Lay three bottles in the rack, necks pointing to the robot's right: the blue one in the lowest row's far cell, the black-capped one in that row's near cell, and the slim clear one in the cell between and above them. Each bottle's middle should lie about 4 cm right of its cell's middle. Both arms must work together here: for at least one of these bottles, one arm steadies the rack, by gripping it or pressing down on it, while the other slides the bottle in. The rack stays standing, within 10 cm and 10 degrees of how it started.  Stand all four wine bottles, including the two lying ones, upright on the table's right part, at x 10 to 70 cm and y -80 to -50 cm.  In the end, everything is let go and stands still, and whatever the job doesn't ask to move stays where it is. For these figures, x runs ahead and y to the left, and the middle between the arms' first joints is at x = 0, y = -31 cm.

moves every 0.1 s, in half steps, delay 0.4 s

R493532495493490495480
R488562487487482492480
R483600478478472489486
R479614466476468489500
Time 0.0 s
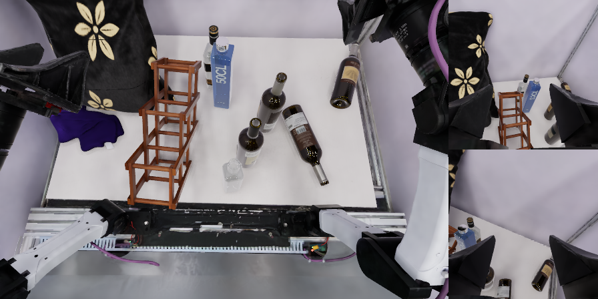C571 R559573345472499596593476526085 L435570316528481594593480468084

R476624459479462491500
R472632457479458493500
R471640464479458497500
R470640472480458501500
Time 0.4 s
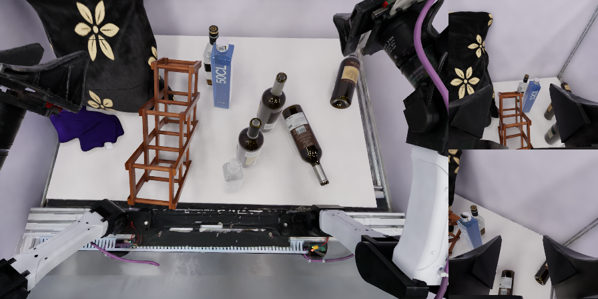C571 R559585345466509594591477535065 L435570316528481594593480468084

R462642485480458505500
R457640496483460508500
R453618508487468510500
R452598519489476512500
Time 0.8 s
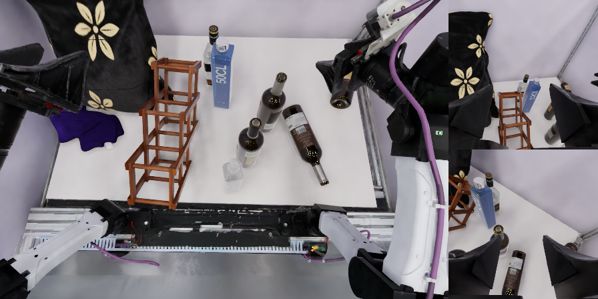C571 R557610340453525584584484552065 L435570316528481594593480468084

R463562521495484507500
R468542518497488505500
R481514511501492504500
R487498508503496504500
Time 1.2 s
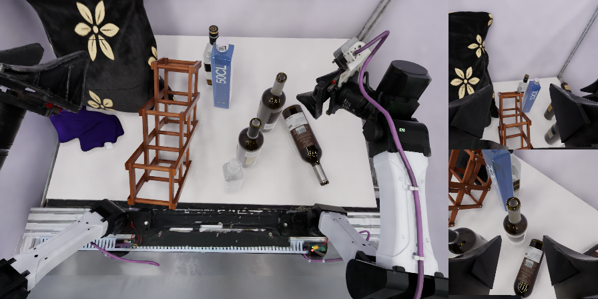C571 R553636338440536572576498565065 L435570316528481594593480468084

R490494503503496504500
R490494503
R490496501
R490496501
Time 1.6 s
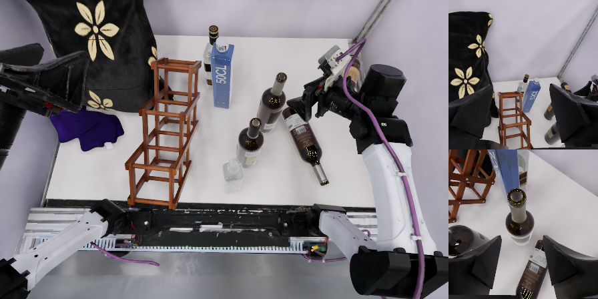C571 R549644340437538567573501568065 L435570316528481594593480468084

R490496501
R492496501
R496498499
hold
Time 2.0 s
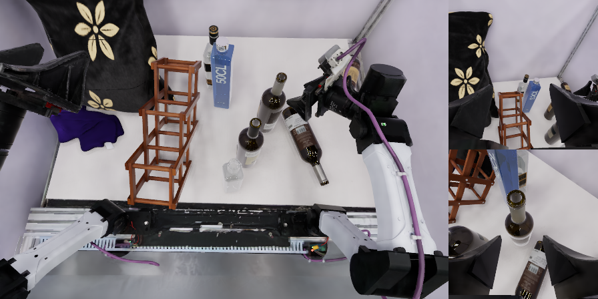C571 R549644341436538567573501568065 L435570316528481594593480468084

hold
hold
hold
hold
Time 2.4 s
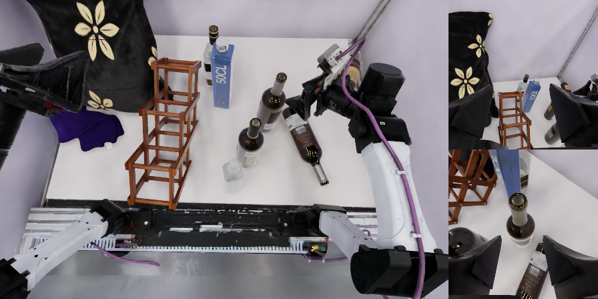C571 R548643341435537566572502569065 L435570316528481594593480468084

R482502519504504499500
R465504537506508501500
R451510553506508501500
R454516563504510501500
R468514563504510499500
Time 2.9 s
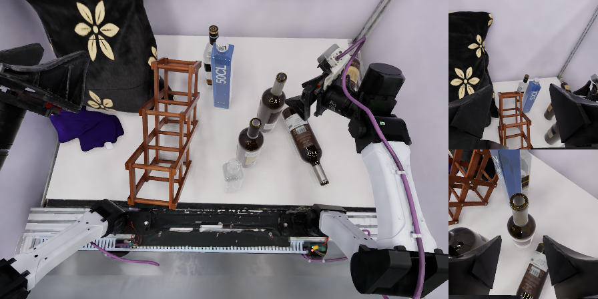C571 R548643341435537566572502570065 L435570316528481594593480468084

R475510556504510499500
R483510541504508497500
R488510530502506498500
R497504521504506497500
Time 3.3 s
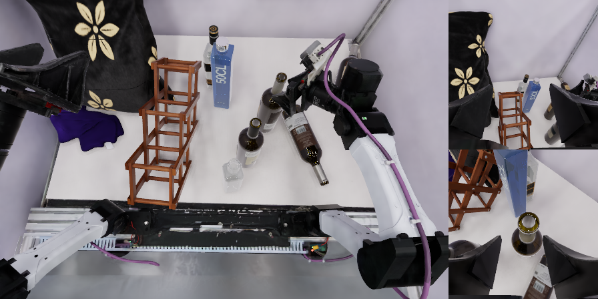C571 R539646346432535565570503572065 L435570316528481594593480468084

R502498516504506497500
R504494514504506497500
R506496511504506497500
R506496511504506497500
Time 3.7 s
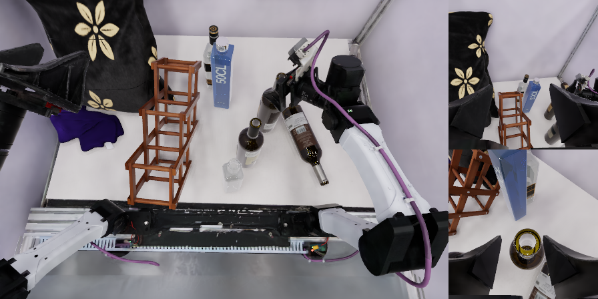C571 R534649350433537564570504571065 L435570316528481594593480468084

R506496511504506497500
R503496510
R503496506
R503496504500502500460
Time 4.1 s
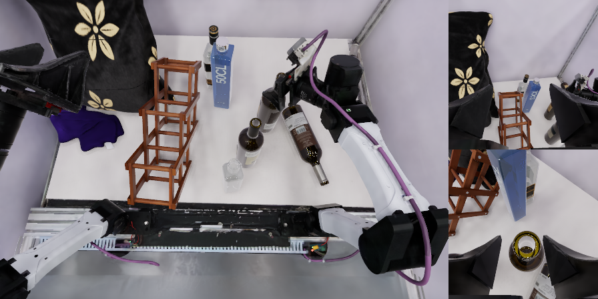C571 R534650351433536565570503571065 L435570316528481594593480468084

R502496502500500500460
R500496502500500500460
R500496500500498500473
R500496500500498500474
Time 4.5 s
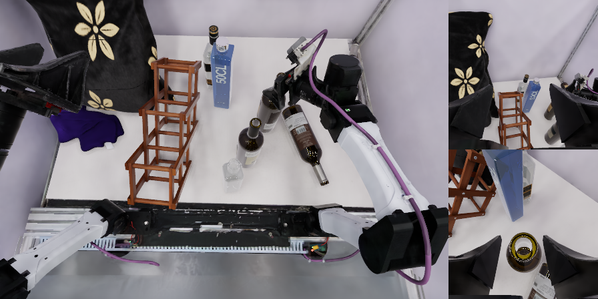C571 R535650352435537566572502570060 L435570316528481594593480468084

R500496500500498500474
R500496498500498500474
R501472494496500503490
R500450488491500505490
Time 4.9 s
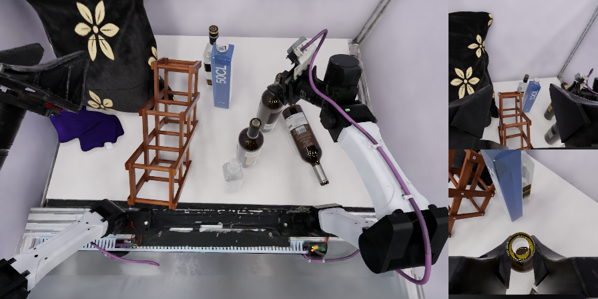C571 R535650352435537567572502569027 L435570316528481594593480468084

R502420502487502512490
R500392518493506519490
R513370563497512525490
R525362595502518528490
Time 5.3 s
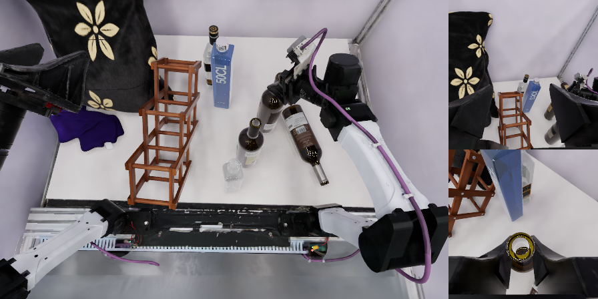C571 R535650352435538566572503569027 L435570316528481594593480468084

R550380632506522517490
R569402652513524504490
R582432660517524492490
R593448663520526485490
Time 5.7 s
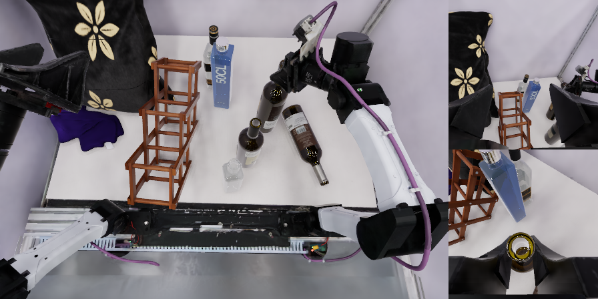C571 R536639356436541565575514565027 L435570316528481594593480468084

R594466655528524480490
R593474651535522477490
R573496617534516479490
R553506594530512484490
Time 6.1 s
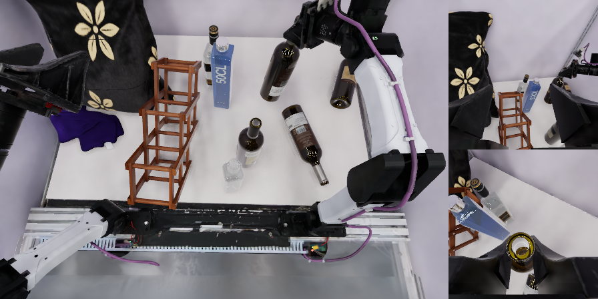C571 R546630381444540573582516555027 L435570316528481594593480468084

R521490552531504492490
R499466524534498497490
R493464507530496500490
R492470499524496501490
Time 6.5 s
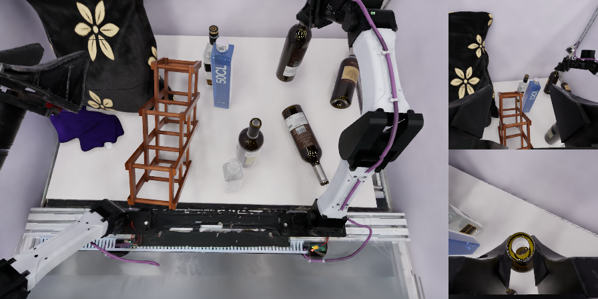C571 R559638403456543579588507546027 L435570316528481594593480468084

R494444499526496500490
R495442495522498499490
R497442492520498499490
R497444492518498500490
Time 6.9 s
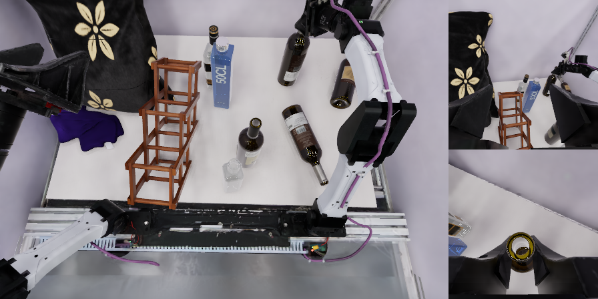C571 R561649407457544579589506545027 L435570316528481594593480468084

R497444492518498500490
R497444490518498500490
R497444492516498500490
R497446494516498498490
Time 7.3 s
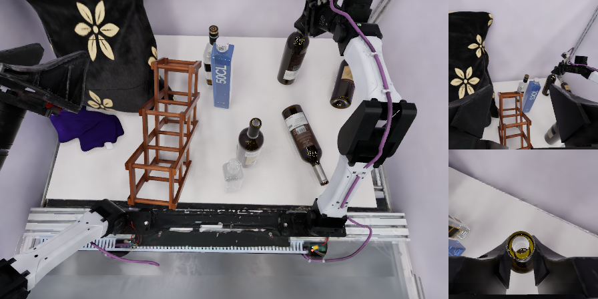C571 R560649407457542580589505545027 L435570316528481594593480468084

R497446496514498498490
R498450498514498498490
R498458500512498500490
R498470502510498499490
